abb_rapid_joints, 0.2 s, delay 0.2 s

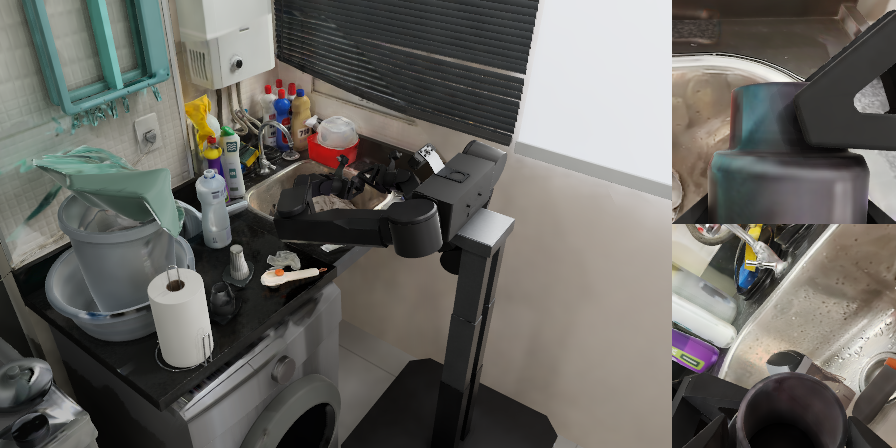R joints -7 4 10 -136 -30 -52 48, 410 -200 87, 97 5 -23, -15 -64 -76, 48. L joints 74 -7 -89 62 76 -50 -18, 427 -172 56, -28 -87 -40, -96 26 10, 54. Camera -546 1276 1097, 49 -67 -56, -81 -59 0
T_ROB_R: MoveAbsJ [-7.1,3.7,10.0,-135.6,-29.6,-52.2,48.2], vmax, fine, tool0;
T_ROB_R: g_MoveTo 47.9;
T_ROB_L: MoveAbsJ [74.1,-7.1,-88.9,62.4,76.1,-49.7,-18.3], vmax, fine, tool0;
T_ROB_L: g_MoveTo 53.7;

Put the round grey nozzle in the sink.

T_ROB_R: MoveAbsJ [-7.3,3.5,10.4,-135.7,-28.9,-52.5,48.5], vmax, fine, tool0;
T_ROB_R: g_MoveTo 10.6;
T_ROB_L: MoveAbsJ [74.0,-7.3,-89.0,62.9,76.0,-49.4,-18.5], vmax, fine, tool0;
T_ROB_L: g_MoveTo 13.4;
